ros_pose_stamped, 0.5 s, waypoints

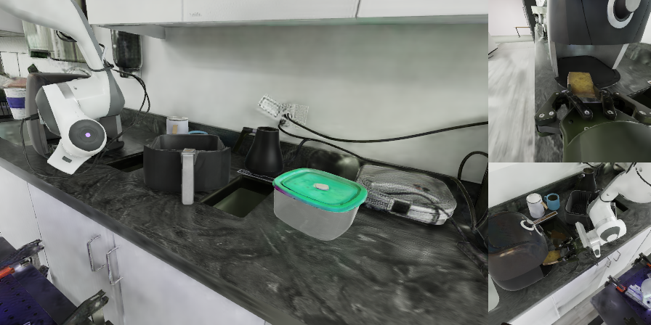R 418 305 60, 34 87 -36, 93 -37 1, 57. Camera 6 -535 336, 83 43 -35, 48 -87 8
pose: {position: {x: 0.4181, y: 0.3049, z: 0.0602}, orientation: {x: -0.679, y: -0.465, z: -0.471, w: 0.318}}
gripper: {position: 0.0572}

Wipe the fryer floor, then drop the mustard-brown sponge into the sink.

pose: {position: {x: 0.4433, y: 0.4136, z: 0.0485}, orientation: {x: -0.625, y: -0.539, z: -0.427, w: 0.369}}
gripper: {position: 0.0169}
